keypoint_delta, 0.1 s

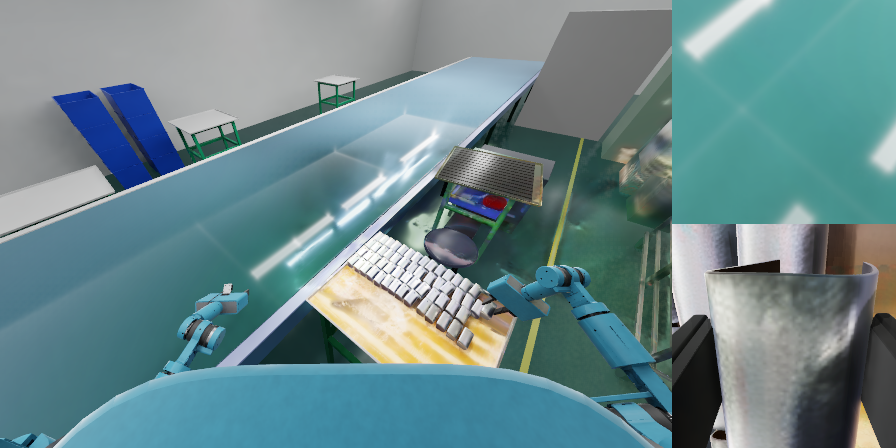R 549 813 408, -21 95 22, 67 31 -67, 38. L -417 809 477, -1 68 74, 100 0 1, 72. Base. Camera 905, -2 68 73, 100 3 0

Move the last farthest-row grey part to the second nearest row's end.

R480512468499501493495499501 L500500500500500500500500500 B500500499
